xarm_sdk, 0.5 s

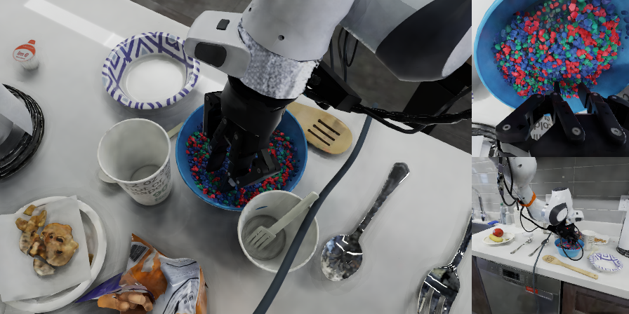R 716 -66 55, 41 0 -91, 19 98 8, 34. Camera 853 121 559, -30 -34 -89, -75 66 -1
arm.set_servo_cartesian([716.4, -65.7, 54.6, 174.8, 23.5, 166.7])
arm.set_gripper_position(322)

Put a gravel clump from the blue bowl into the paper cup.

arm.set_servo_cartesian([711.1, -66.4, 51.8, 175.2, 24.0, 168.1])
arm.set_gripper_position(323)
